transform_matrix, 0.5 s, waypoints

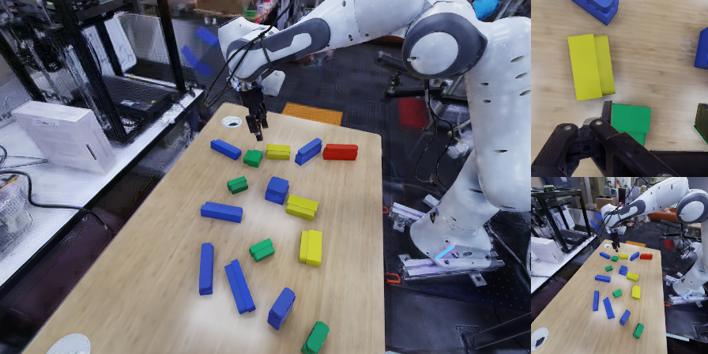R 583 -216 146, -32 9 -94, 5 100 8, 77. Camera 478 506 686, 8 -69 -72, -99 -16 5
matrix: -0.946 0.053 -0.319 0.583 0.026 0.996 0.089 -0.216 0.322 0.076 -0.944 0.146; gripper: 0.077

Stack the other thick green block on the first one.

matrix: -0.891 0.125 -0.436 0.617 0.114 0.992 0.052 -0.226 0.439 -0.003 -0.899 0.104
